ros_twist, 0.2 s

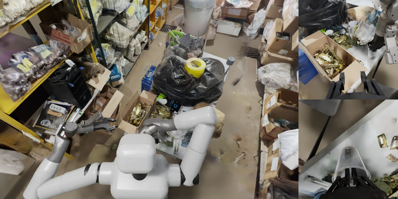R 268 -91 59, 8 -15 -99, 87 50 0, 5. L 303 176 245, 36 -84 -40, -92 -39 0, 35. Camera -138 -31 1199, 55 0 -84, 2 -100 2

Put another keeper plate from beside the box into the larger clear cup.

right_twist: {linear: {x: 0.000, y: 0.001, z: 0.002}, angular: {x: 0.00, y: 0.00, z: 0.00}}
right_gripper: {position: 0.004}
left_twist: {linear: {x: 0.000, y: 0.000, z: 0.000}, angular: {x: 0.00, y: 0.00, z: 0.00}}
left_gripper: {position: 0.036}
